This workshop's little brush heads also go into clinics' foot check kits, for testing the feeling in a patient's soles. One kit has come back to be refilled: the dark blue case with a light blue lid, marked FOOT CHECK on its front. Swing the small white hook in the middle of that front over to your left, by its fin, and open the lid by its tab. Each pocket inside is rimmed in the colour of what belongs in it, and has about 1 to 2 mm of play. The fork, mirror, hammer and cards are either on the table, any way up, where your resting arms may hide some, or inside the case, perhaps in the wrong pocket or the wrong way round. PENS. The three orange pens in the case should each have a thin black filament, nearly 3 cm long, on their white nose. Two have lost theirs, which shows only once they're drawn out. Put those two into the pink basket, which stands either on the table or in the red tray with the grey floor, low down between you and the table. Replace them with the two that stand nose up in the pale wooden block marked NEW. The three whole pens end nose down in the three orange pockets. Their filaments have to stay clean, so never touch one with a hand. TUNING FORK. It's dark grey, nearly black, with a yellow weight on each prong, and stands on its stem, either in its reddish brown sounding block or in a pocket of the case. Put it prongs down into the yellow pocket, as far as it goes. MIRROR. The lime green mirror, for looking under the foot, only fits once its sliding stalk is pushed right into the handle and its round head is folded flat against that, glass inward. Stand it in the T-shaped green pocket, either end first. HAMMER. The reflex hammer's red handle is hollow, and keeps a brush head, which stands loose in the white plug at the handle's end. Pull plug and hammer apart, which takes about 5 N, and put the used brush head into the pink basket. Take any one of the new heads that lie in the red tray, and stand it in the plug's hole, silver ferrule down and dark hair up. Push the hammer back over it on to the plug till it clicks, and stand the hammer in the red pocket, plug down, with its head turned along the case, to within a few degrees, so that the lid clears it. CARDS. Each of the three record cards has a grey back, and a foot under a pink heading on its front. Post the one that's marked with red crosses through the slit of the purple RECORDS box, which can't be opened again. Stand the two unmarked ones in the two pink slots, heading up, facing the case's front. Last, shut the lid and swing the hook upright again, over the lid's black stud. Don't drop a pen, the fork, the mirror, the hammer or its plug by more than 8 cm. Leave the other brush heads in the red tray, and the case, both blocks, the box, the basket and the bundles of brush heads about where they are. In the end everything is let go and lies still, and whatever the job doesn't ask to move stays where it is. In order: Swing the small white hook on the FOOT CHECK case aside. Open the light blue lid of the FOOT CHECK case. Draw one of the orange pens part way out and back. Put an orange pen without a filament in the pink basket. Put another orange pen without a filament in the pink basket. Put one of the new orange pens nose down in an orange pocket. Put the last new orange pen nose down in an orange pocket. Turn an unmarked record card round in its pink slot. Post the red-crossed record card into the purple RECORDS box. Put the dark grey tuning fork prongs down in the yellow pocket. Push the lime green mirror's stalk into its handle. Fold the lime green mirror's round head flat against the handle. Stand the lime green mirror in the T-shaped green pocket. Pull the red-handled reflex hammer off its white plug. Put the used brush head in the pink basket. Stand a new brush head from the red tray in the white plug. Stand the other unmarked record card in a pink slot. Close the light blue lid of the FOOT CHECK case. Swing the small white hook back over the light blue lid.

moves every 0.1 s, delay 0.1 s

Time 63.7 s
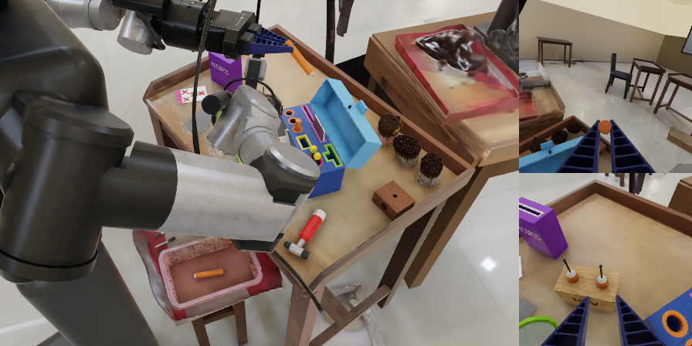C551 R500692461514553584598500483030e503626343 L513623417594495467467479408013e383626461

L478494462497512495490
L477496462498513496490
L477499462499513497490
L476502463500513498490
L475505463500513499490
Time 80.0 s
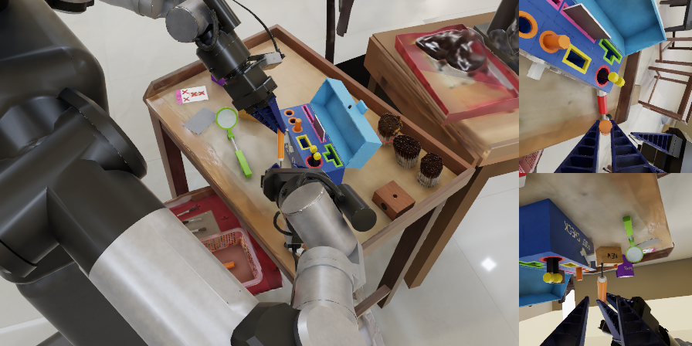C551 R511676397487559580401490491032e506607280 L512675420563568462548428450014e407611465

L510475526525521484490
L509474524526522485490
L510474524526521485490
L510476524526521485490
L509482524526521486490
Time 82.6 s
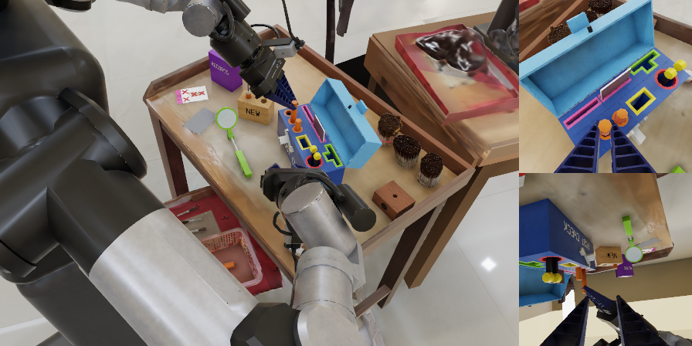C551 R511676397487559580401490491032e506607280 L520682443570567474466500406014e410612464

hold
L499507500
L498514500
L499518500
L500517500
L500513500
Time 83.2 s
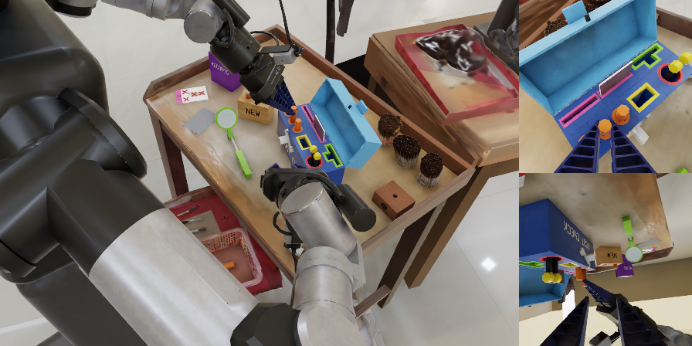C551 R511676397487559580401490491032e506607280 L520687443570567474465500406014e411614462

L500509500
L501505500500500501514
L500502500500500501508
L500500500500500500506
hold
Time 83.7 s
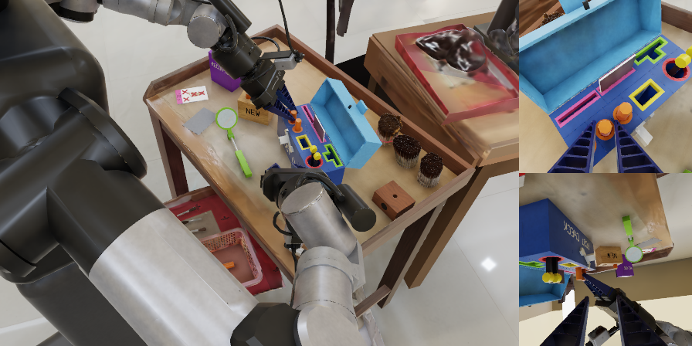C551 R511676397487559580401490491032e506607280 L520689443570567474466500406022e410615462

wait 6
L493491503
L486481506
L480486511500493502508
L483493509500490502508
L479497509501487503505
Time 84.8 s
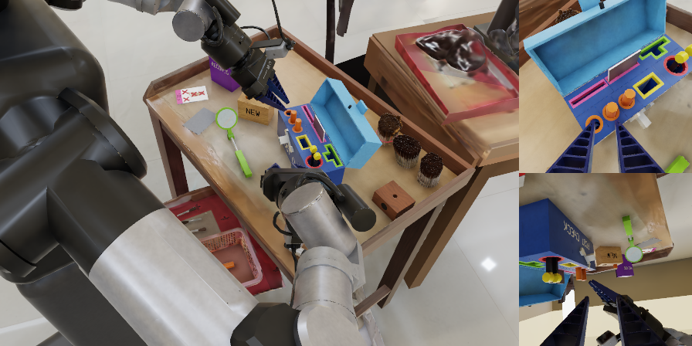C551 R511676397487559580401490491032e506607280 L514684448570568481474499403028e404612466

L484497507500489503500
L480502511500484503500
L486502511500484501500
L477506514500479502500e479522493
L471507523500469501500
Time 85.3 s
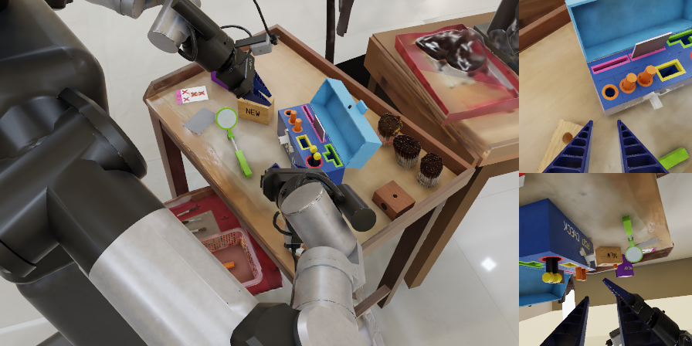C551 R511676397487559580401490491032e506607280 L504685456569572505506501400029e395616466

L466510523500465499500
L469509519501469497500
L472508517501472496500
L480507512500480497500
L487505508500487498500
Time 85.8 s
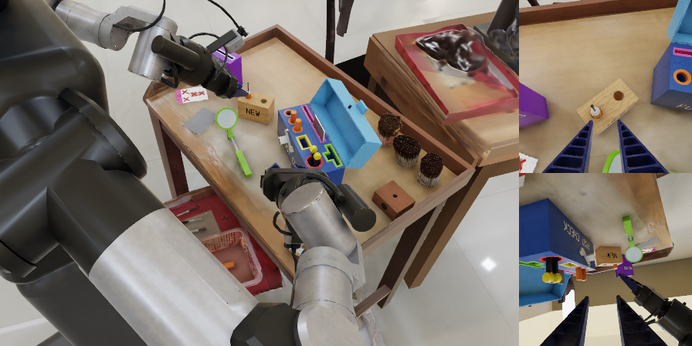C551 R511676397487559580401490491032e506607280 L488690467560569541556501417029e387628459

L495501504500494499500
hold
hold
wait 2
L505506502501499499500
L510512505502497498500
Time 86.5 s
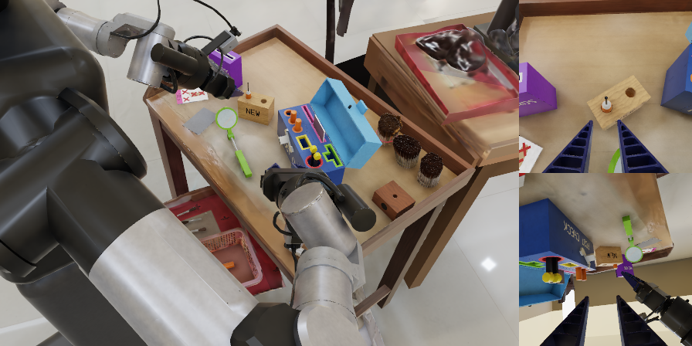C551 R511676397487559580401490491032e506607280 L488691468559567545561501421029e387631456

L509514506
L508512506
L507510507
L507510506
L504506504500500500471
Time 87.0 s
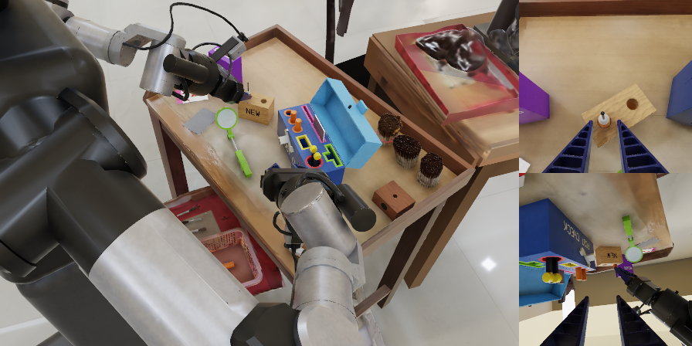C551 R511676397487559580401490491032e506607280 L492696471558566547563500422029e390633454

L501502502500500500471
L500501501500500500484
L500501500500500500488
L500501500500500500488
L500501500500500500488
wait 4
R503495506503495492500 L500496500
R505489512506491484500 L501491501
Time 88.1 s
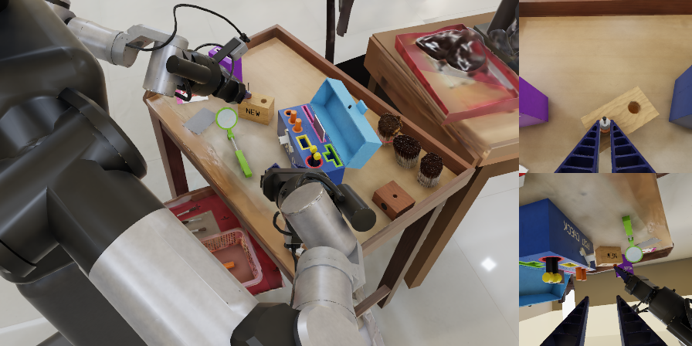C551 R511675398487558580401495488032e506609281 L493696471558566547563500422013e391633454

R508483519509487476500 L502484501
R510480523511484470500 L502480501
R512478525511484468500 L502479501
R512478524511486467500 L501479501
R511477524510487468500 L501479501
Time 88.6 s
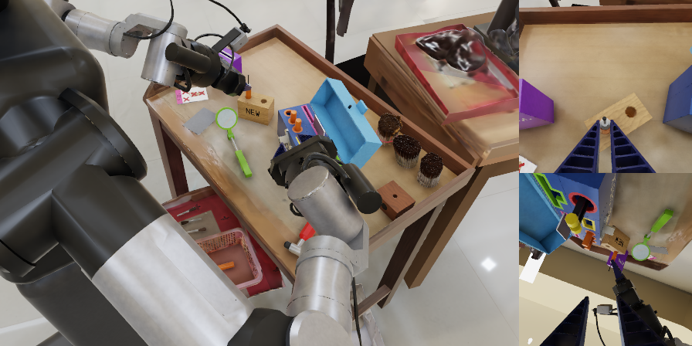C551 R515665409493548588420550467032e505616284 L493688472558567547563500422013e391630457

R510479523509489471500 L502479501
R508484518507492478500e497514511 L502476501
R505489512505495486500e497512508 L501473501
R503495505502498493500 L504472492493498493490
L506474483486495487490
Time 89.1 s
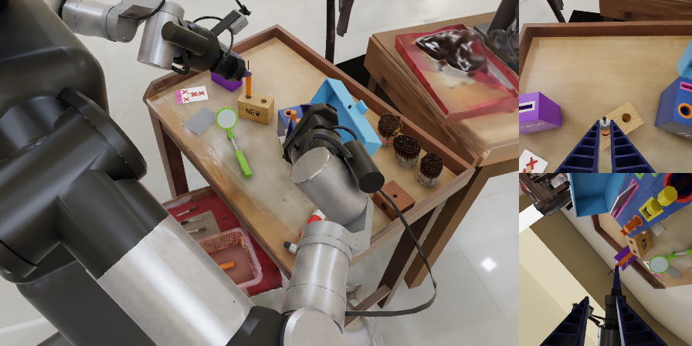C551 R518658416496539592447577465032e504621288 L494677470560566545564495423013e390628458

L509480474478493482490
L513485470473492479490
L514488468470492479490
L513489468468493481490
L513488469467494483490
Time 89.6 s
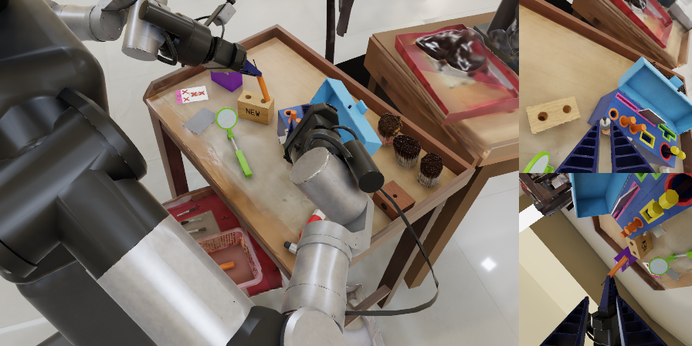C551 R518659416497540592447577465032e504621288 L501669454578558523561439449013e383634454

L513487470467494485490
L513488471466495487490
L513490471465495488490
L512491475468496491490
L510492476470498493490
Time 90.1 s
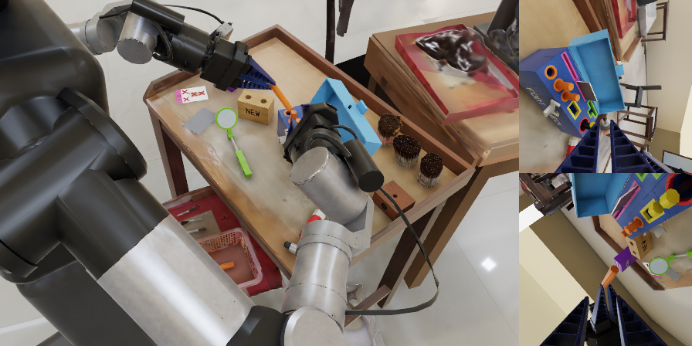C551 R518658416497540592447577465032e504621288 L508662438590544497544410503013e380640446

L508494485479499496490
L505498491487499498490
L503498496494499499490
hold
hold
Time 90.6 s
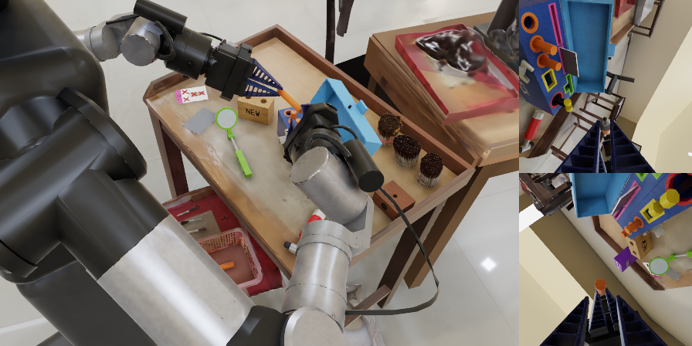C551 R518658416497540592447577465032e504621289 L511660433592538489540411523013e380642444

hold
R500503509
R500505519499501500500
R500507520
R500507517
R501505508500500500468
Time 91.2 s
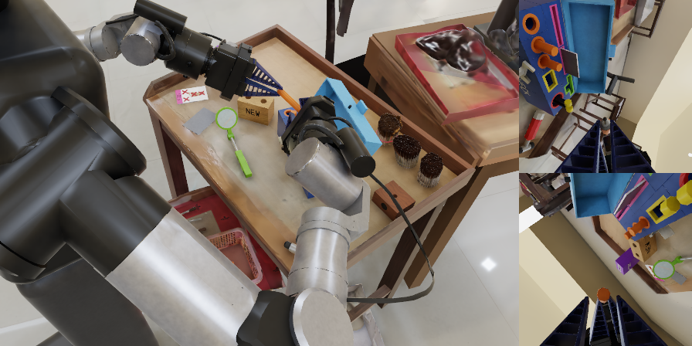C551 R518661424497540591447577464032e506622294 L511660433592538489540411523013e380642443

R502502502500500500468
R501501500500500500481
R502501500500501500487
R502500500500501500487
R502500499500500500487
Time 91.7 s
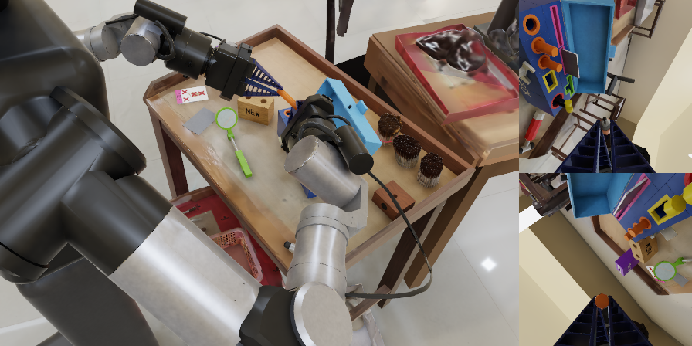C551 R517661424497540592447577465013e506623296 L511660433592538490540411523013e380642443

hold
hold
hold
hold
L500500500500500500520
L500500500500500500520
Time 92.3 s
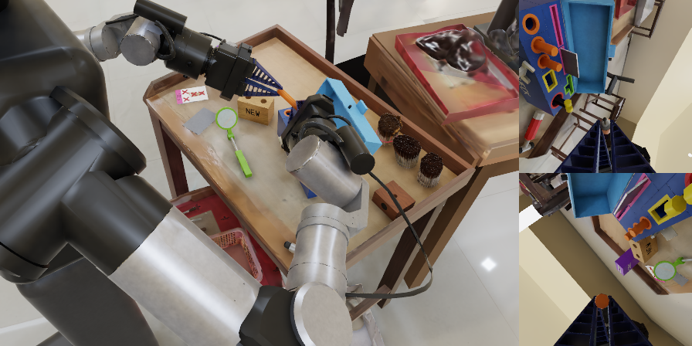C551 R518661424497540592447577464013e506623296 L511660433592538489540411523016e380642443

L500500500500500500516
R498501500
R498501500
R498500500
hold
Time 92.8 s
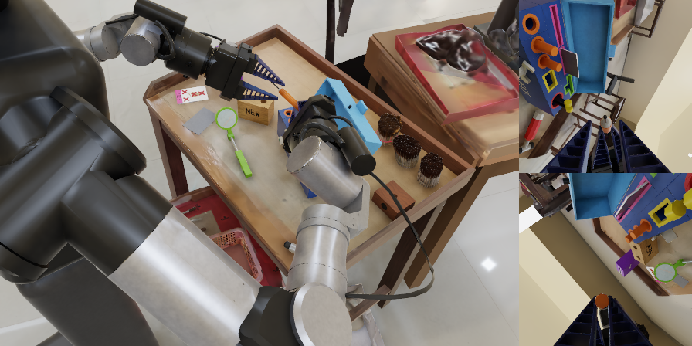C551 R518661424497540592447577465013e506623295 L511660433592538489540411523032e377641444

L488495502
L476490503
L462485506
L454481506
R499501504498497493490 L451480507
R500502508497494485490 L452478507
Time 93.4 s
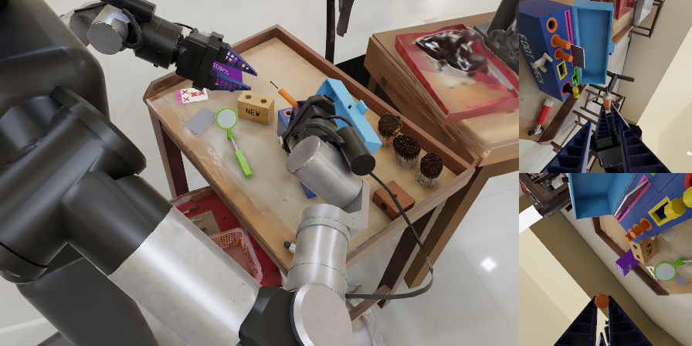C551 R518662424497542591450578463013e507622297 L492653435592538489540411524032e363635446

R500500514496489475490 L463483505
R499502517494485468490 L475489503
R500501519494483467490 L488495502
R500501520494483467490 L496498502
R501502519493482467490
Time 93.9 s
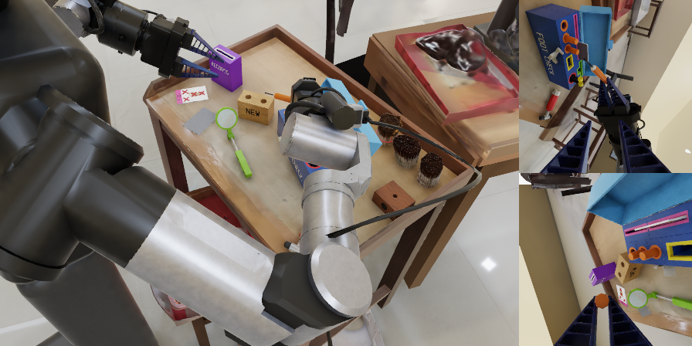C551 R518664432500551586508586449013e513617307 L480648436592538489540411524032e350627447

R499501520493481468490
R500501520493480469490
R500502519493479469490
R502502519493479469490
R500502519492479470490
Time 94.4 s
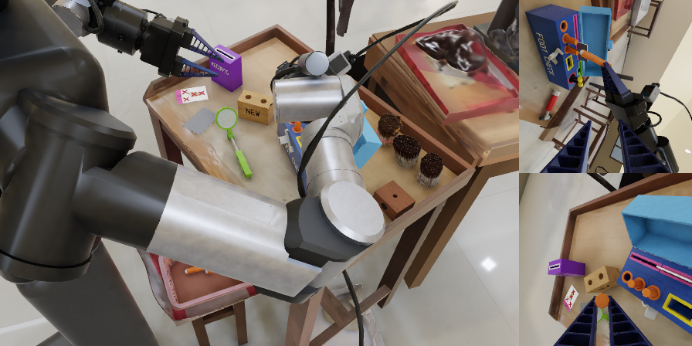C551 R517666441501562579570555455014e517611322 L480648437592538489540411523032e349626447

R500501519492478471490
R501501519492477471490
R502502517493479474490
R501501516494480477490
R502505511495486485490
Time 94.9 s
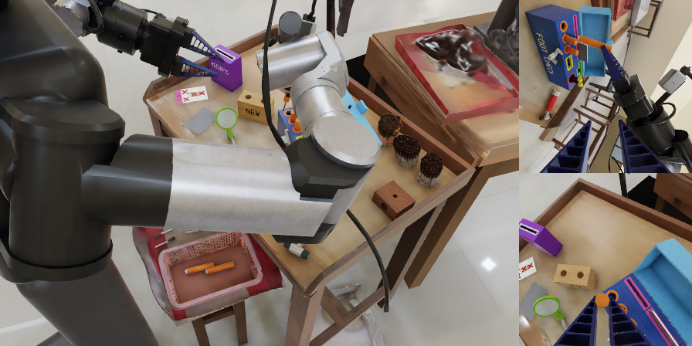C551 R516668450504570571599508487014e518605336 L480648437592538489540411523032e349626447

R502507508497492491490
R502505503499497496490
R501500502
R501498502
R502498501
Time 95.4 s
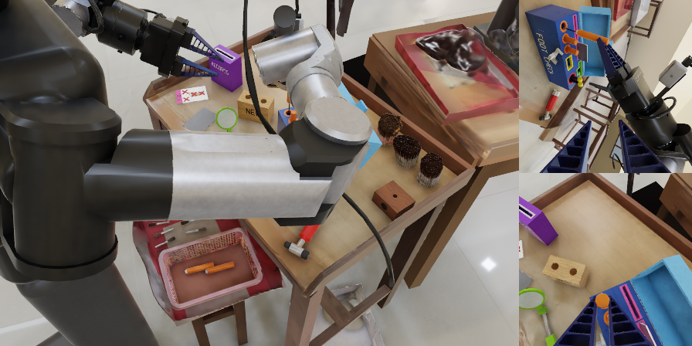C551 R517670451504572570600500493014e517604340 L480648437592538489540411523032e349626447

R501499501
R501498501
R501499501
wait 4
R499507500
R498514500
R498522498
R499524498
R500521498
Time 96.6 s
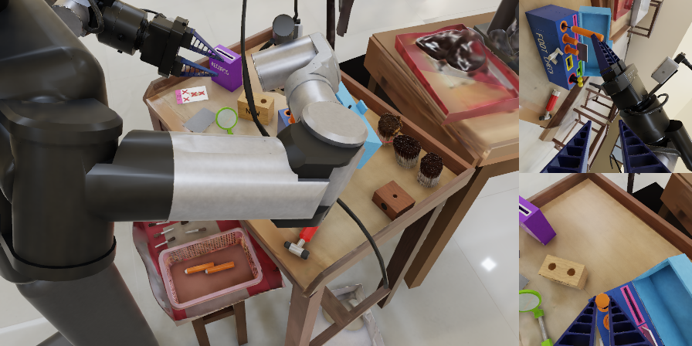C551 R517675452504571570600500494014e516606341 L480648437592538489540411523032e349626447

R500517498
R500512499
R500511499
R500507499
R500505498
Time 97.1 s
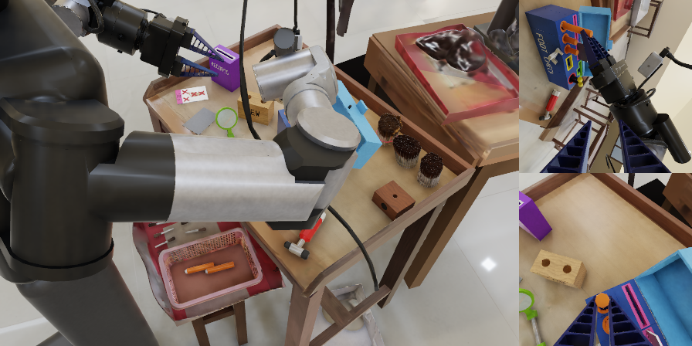C551 R517680453504571570600500494014e515609342 L480648437592538489540411523032e349626447

R499505498
R499504498
R499504498
R499504498
R499504498
R500504498
R500504498
R500504497
R499504497
R499504497
R500504497
R500498498
R501491499
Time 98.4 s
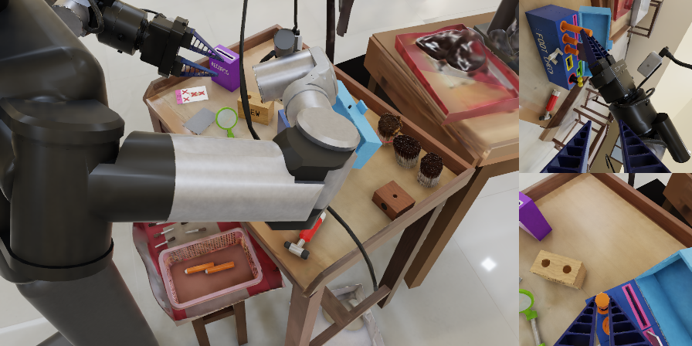C551 R517680452504571570600500494014e515608342 L480648437592538489540411523032e349626447

R501484501
R500481502
R499480503
R499480502
R499480501
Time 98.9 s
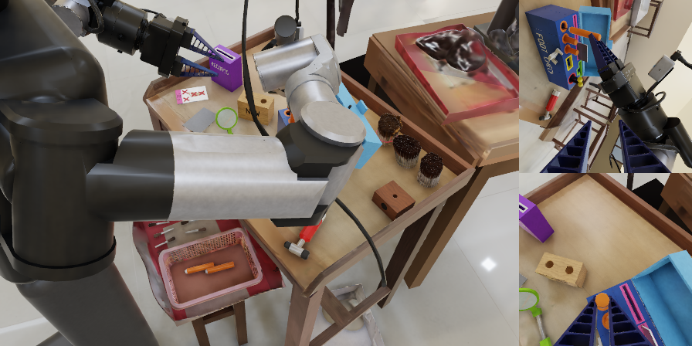C551 R517673452504572569600500493014e516605341 L480648437592538489540411523032e349626447

R498482500
R499488501
R499493502
R499496502
R500496502
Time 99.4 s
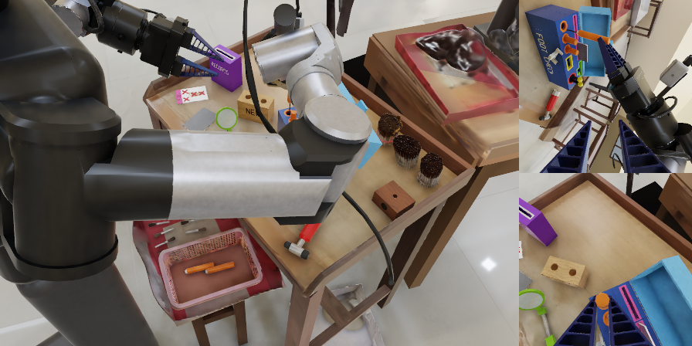C551 R517669451504572569600500493014e517603341 L480648437592538489540411523032e349626447

R499497502
R499497502
R500498501
R500498501
hold
hold
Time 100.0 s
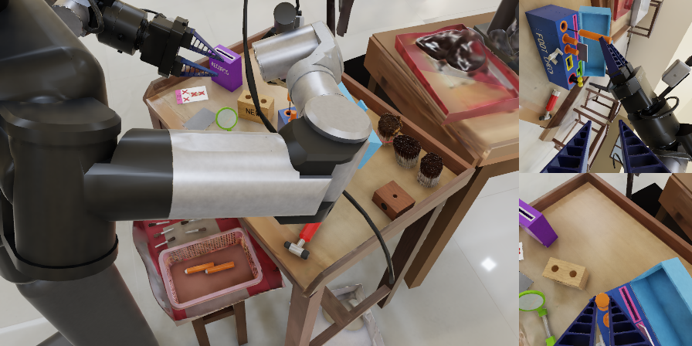C551 R517669452504571570600500493014e517603340 L480648437592538489540411523032e349626447

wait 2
R499505499501500499490
R498509498503500499490
R497518496
R499523496
R500523498
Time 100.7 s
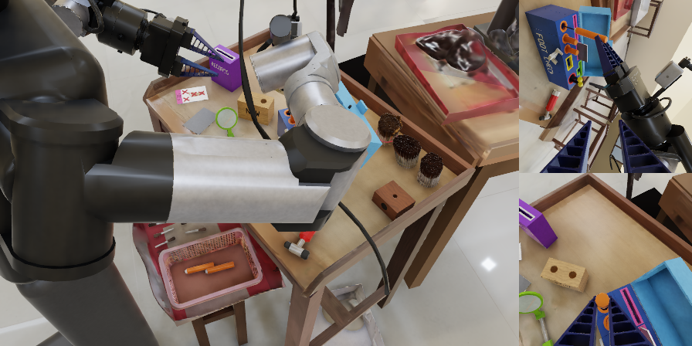C551 R516673452505569572600500494014e516606339 L480648437592538489540411523032e349626447

R501523498
R501519498
R501515498
R501511499
R501511499
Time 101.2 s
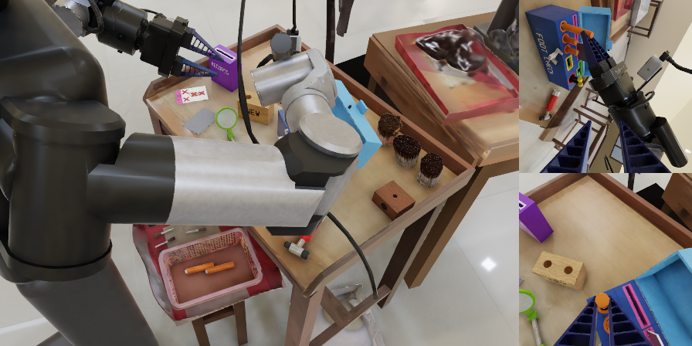C551 R516680452505569572600500494014e515609340 L480648437592538489540411523032e349626447

R501508498
R500507497
R499507496
R499507496
R500507496
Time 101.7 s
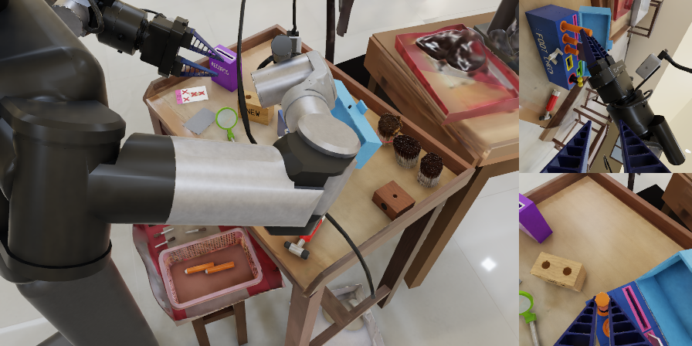C551 R517680453505569573600499494014e515610341 L480648437592538489540411523032e349626447

R500507496
R500507496
R500507496
R500507496
R500507496
R500506497
R500506496
R499506496
R500500497
R500493498
R500486500
R500482502
R500481502
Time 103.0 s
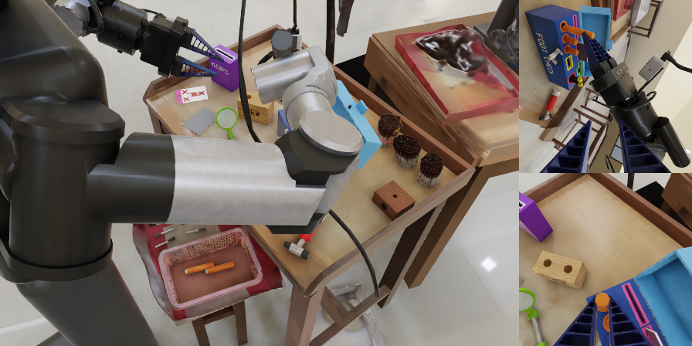C551 R516677452505570571600500493014e515608340 L480648437592538489540411523032e349626447

R500481501
R500482501
R499483500
R500489500
R500494501
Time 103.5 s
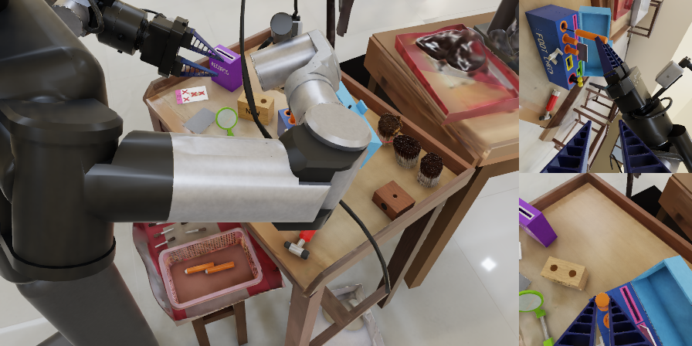C551 R516670452505570571600500493014e517605339 L480648437592538489540411523032e349626447

R500497501
R500497501
R500497501
R501498501
R501498501
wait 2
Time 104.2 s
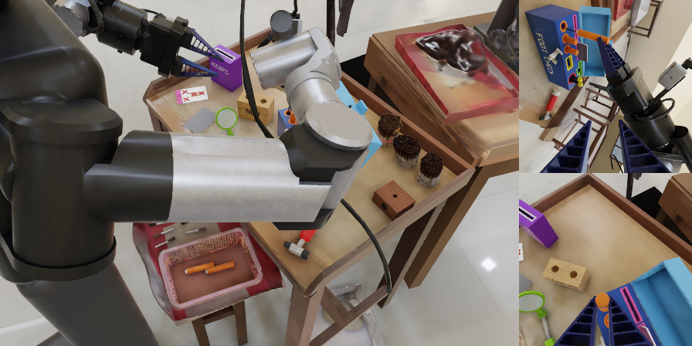C551 R516669452505570572600500494014e517604339 L480648437592538489540411523032e349626447

hold
hold
R500507500
R501514500502500501490
R500523498
R500528496
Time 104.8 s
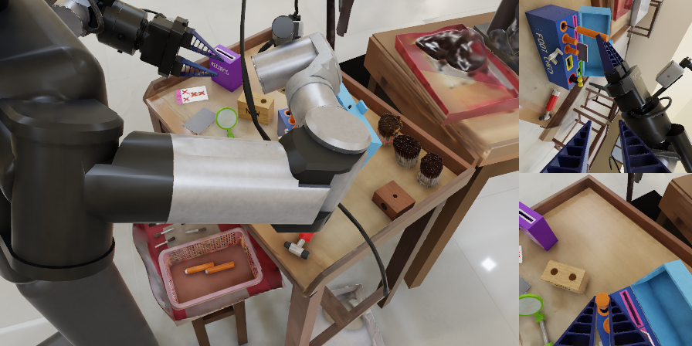C551 R517673452505568573600500494014e516606339 L480648437592538489540411523032e349626447

R498523498
R499520499
R500515500
R500513499
R500508499
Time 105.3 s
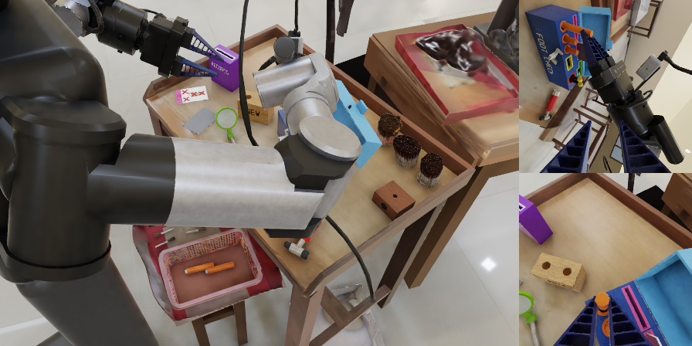C551 R517680453504567574600500494014e515610340 L480648437592538489540411523032e349626447

R500508497
R500508496
R500508495
R499508495
R499508495
R500508495
R500507495
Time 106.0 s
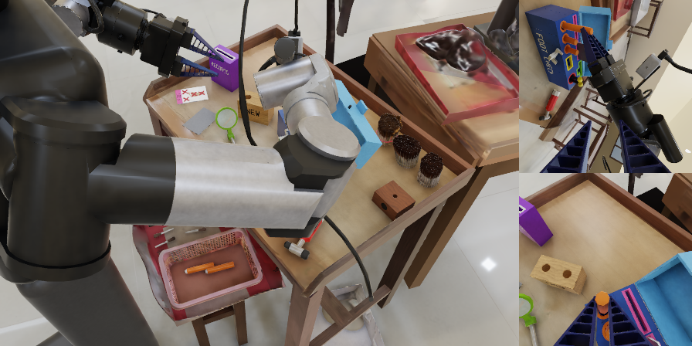C551 R517680453504567574600501494013e514611340 L480648437592538489540411523032e349626447

R500507495
R500507495
R500506496
R500506496
R500506496
R500506497
R500504498
R500503498
R500502498
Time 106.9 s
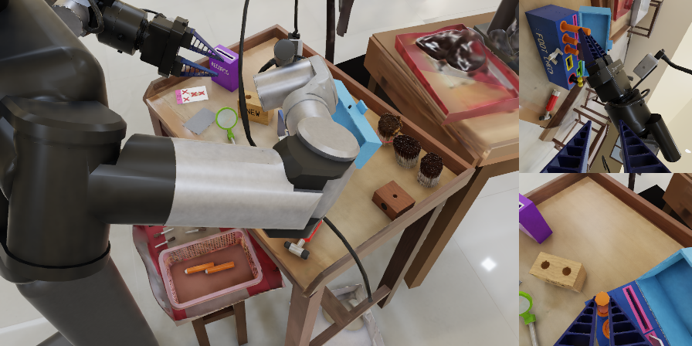C551 R517681453504568573600501494014e514611340 L480648437592538489540411523032e349626447

R500501498
hold
hold
hold
hold
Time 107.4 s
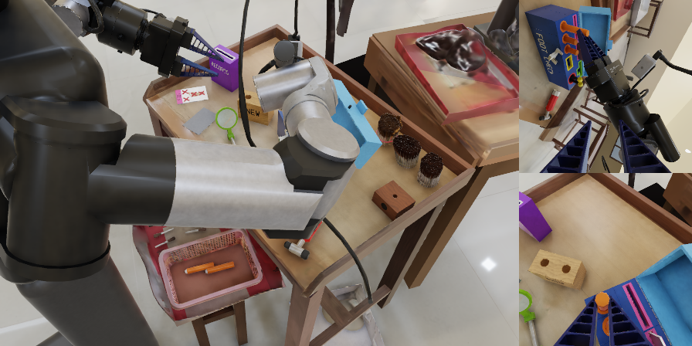C551 R517682452504568573600501494013e514612340 L480648437592538489540411523032e349626447

R500506500
R499513499
R500517500
R500515501
R501511501
R501508502
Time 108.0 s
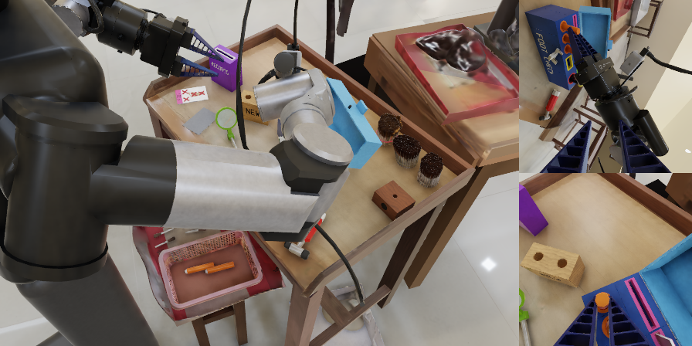C551 R517688452504568573600501494014e512614341 L480648437592538489540411523032e349626447

R501504502500500500514
R501502501500500499508
R500502500500500499505
hold
hold
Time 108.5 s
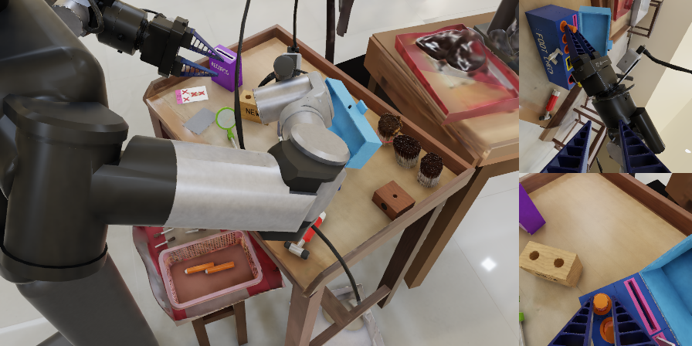C551 R517689452505568573600500494021e512614340 L480648437592538489540411523032e349626447

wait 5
R499491493
R498482486
R499479486496510503540
R499478492493519505540
R501477500493525506531
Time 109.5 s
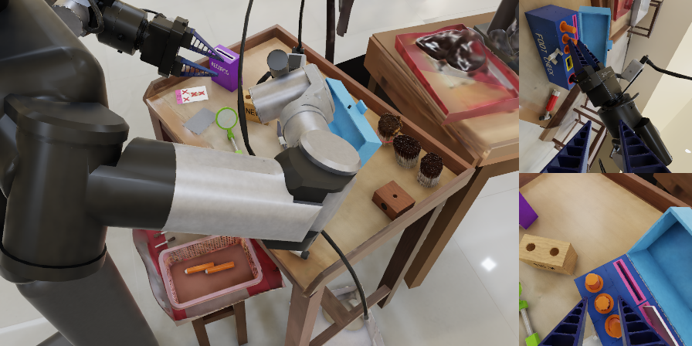C551 R518685444513575565597503477054e513613339 L480648437592538489540411523032e349626447

R507478503493529506512
R510480500494531505500
R513481496494532504500
R513483491494532504500
R513485490495533504500
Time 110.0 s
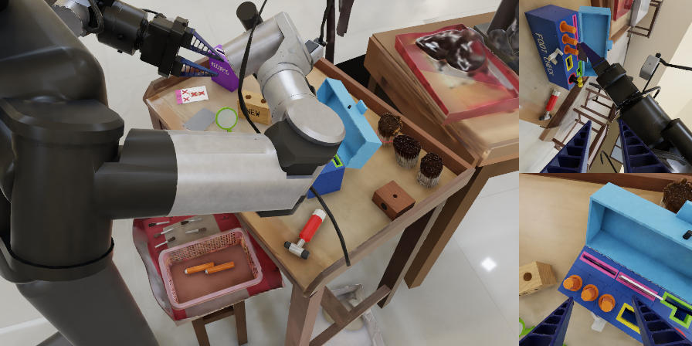C551 R524679439536586537567503426065e509610351 L480648437592538489540411523032e349626447

R512492490496530503500
R511497491497526502500
R511501495498519501500
R509503501499512500500
R504501504501506500500
